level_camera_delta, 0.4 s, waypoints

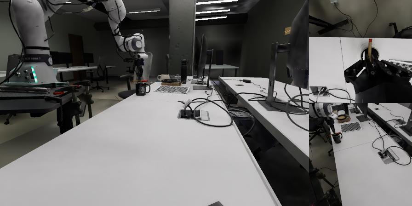R -118 168 1357, 0 100 0, 22 0 97, 12. Camera 288, 0 25 97, 100 1 0

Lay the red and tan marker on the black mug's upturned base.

R504507506499500500488
